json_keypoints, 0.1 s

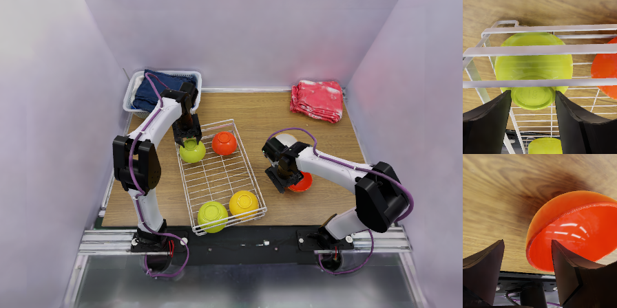R 198 -184 47, 14 -11 -98, 50 -85 17, 56. L 364 205 114, 16 4 -99, 23 -97 0, 52. Camera -112 45 855, 49 -1 -87, -1 -100 0
{"right": {"points": [180.6, -171.2, 164.8, 178.9, -152.0, 40.5, 216.6, -216.4, 53.0]}, "left": {"points": [344.6, 200.0, 232.5, 372.6, 169.8, 114.1, 355.9, 240.1, 114.3]}}

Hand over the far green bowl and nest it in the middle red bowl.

{"right": {"points": [181.6, -171.5, 169.1, 179.2, -151.3, 44.9, 217.1, -216.0, 56.9]}, "left": {"points": [346.7, 199.9, 232.2, 372.3, 175.9, 113.6, 358.5, 234.0, 113.9]}}
